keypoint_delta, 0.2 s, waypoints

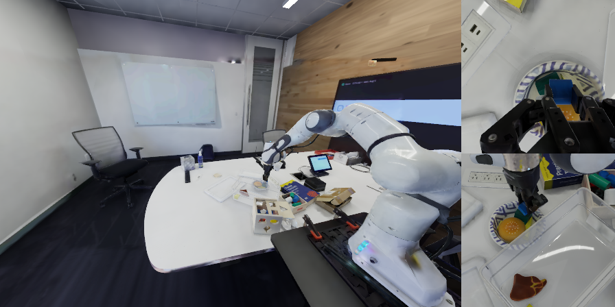R 309 623 972, 2 100 -3, -52 -2 -85, 29. Camera 700, 1 36 93, 100 -2 0

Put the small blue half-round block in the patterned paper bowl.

R501517509477500479509501528
